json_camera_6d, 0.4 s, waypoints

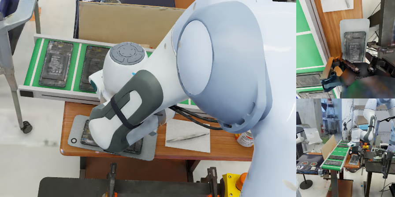R -93 100 988, -15 55 82, -15 81 -57, 88. Camera 893, 15 -55 -82
{"arm": {"position": [-0.093, 0.100, 0.988], "rotation": [0.977, 0.212, 0.038, -0.153, 0.807, -0.570], "gripper": 0.088}}

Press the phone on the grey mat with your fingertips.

{"arm": {"position": [-0.090, 0.091, 0.970], "rotation": [0.976, 0.213, 0.037, -0.154, 0.804, -0.575], "gripper": 0.088}}
